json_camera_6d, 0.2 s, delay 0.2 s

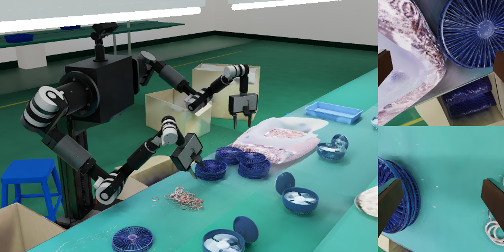R 42 195 1728, 42 71 56, -52 69 -49, 60. L 274 0 2043, 1 94 34, -93 13 -34, 74. Camera 879, 0 -94 -34
{"right": {"position": [0.042, 0.195, 1.728], "rotation": [0.742, 0.085, -0.665, -0.523, 0.695, -0.494], "gripper": 0.060}, "left": {"position": [0.274, 0.000, 2.043], "rotation": [0.365, 0.309, -0.878, -0.931, 0.130, -0.341], "gripper": 0.074}}

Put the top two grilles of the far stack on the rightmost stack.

{"right": {"position": [0.122, 0.165, 1.811], "rotation": [0.680, 0.168, -0.713, -0.542, 0.771, -0.335], "gripper": 0.055}, "left": {"position": [0.294, 0.022, 1.980], "rotation": [0.130, 0.338, -0.932, -0.992, 0.046, -0.121], "gripper": 0.074}}
